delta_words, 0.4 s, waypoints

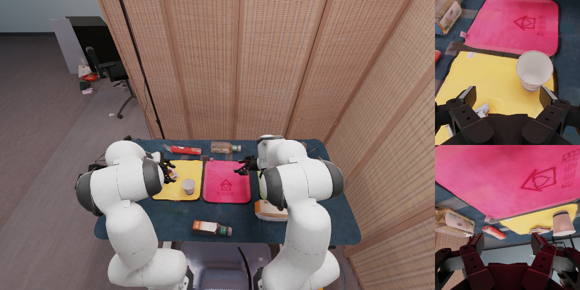R 99 1000 677, -74 60 30, -43 -8 -90, 65. L -270 1001 631, 64 76 13, 16 4 -99, 85. Camera 1133, -2 76 64, 100 2 0

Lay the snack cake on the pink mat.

R left 65 down 5 away 7 tipnear 5 cw 8 tipright 7 close 8 L left 26 up 4 away 22 tipnear 4 tipleft 15 open 1
